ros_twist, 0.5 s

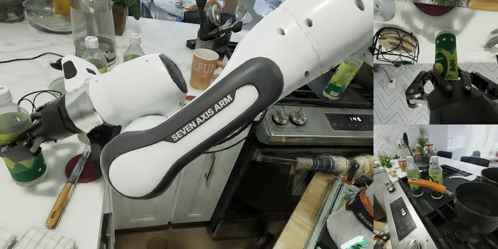R 637 566 107, 63 57 -53, -67 75 0, 62. Camera 210 625 461, 44 -64 -63, -74 -66 15

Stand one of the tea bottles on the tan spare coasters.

twist: {linear: {x: -0.005, y: -0.007, z: 0.118}, angular: {x: 0.00, y: 0.00, z: 0.00}}
gripper: {position: 0.023}
